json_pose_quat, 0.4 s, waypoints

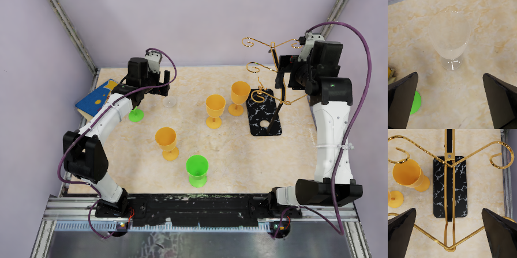R 362 -322 357, 83 0 -55, 0 -100 0, 86. L 468 161 213, 81 -26 -52, -32 -95 -2, 86. Camera -162 -15 954, 48 3 -87, 1 -100 -3
{"right": {"position": [0.362, -0.322, 0.357], "rotation": [0.001, -0.881, 0.000, -0.473], "gripper": 0.086}, "left": {"position": [0.468, 0.161, 0.213], "rotation": [0.069, 0.861, -0.145, 0.483], "gripper": 0.086}}

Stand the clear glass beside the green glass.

{"right": {"position": [0.364, -0.321, 0.356], "rotation": [-0.003, -0.883, 0.001, -0.470], "gripper": 0.087}, "left": {"position": [0.469, 0.159, 0.213], "rotation": [0.072, 0.860, -0.136, 0.487], "gripper": 0.087}}
